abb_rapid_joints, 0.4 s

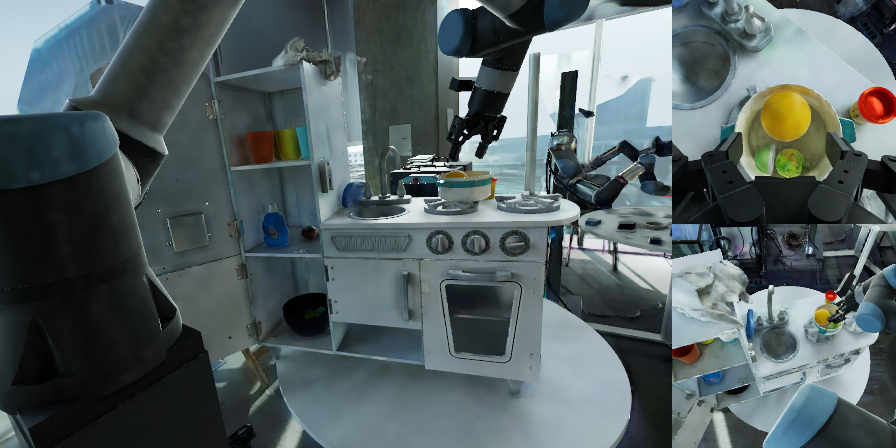R joints -210 -51 74 -112 -64 -90, 746 -150 582, 20 39 -90, 86 -50 -2, 73. Camera -83 -371 646, 77 59 -24, 58 -81 -10
MoveAbsJ [-209.8,-51.2,74.2,-111.6,-64.5,-89.6], vmax, fine, tool0;
g_MoveTo 73.0;

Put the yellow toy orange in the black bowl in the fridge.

MoveAbsJ [-208.7,-48.5,73.6,-113.3,-64.2,-88.4], vmax, fine, tool0;
